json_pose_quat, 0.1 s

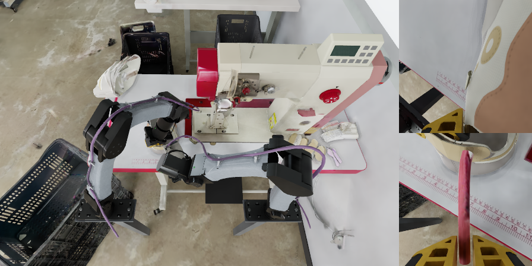R 153 55 79, 49 33 -80, 51 -86 -5, 10. L 250 159 64, -14 45 -88, 35 -81 -47, 10. Camera -157 -19 862, 50 -2 -86, 0 -100 2
{"right": {"position": [0.153, 0.055, 0.079], "rotation": [0.105, -0.919, -0.242, -0.294], "gripper": 0.010}, "left": {"position": [0.250, 0.159, 0.064], "rotation": [0.240, -0.952, -0.189, 0.025], "gripper": 0.010}}

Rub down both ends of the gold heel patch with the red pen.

{"right": {"position": [0.140, 0.041, 0.076], "rotation": [0.072, -0.925, -0.239, -0.287], "gripper": 0.000}, "left": {"gripper": 0.000}}
